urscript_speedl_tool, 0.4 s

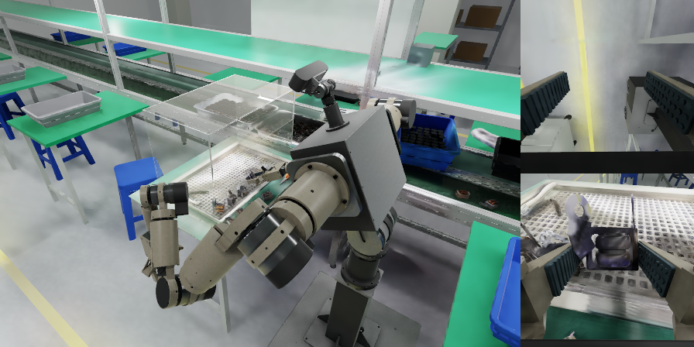R -37 854 1207, -77 51 38, 44 0 90, 54. L -300 832 652, 2 100 -2, 58 1 82, 75. Camera 923, 0 56 83, 100 0 0

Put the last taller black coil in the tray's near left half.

speedl(in_tool([-0.039, 0.000, 0.024, 0.00, 0.00, 0.00]), a=5) # right
rq_move(208) # right
speedl(in_tool([0.000, 0.000, 0.000, 0.00, 0.00, 0.00]), a=5) # left
rq_move(1) # left
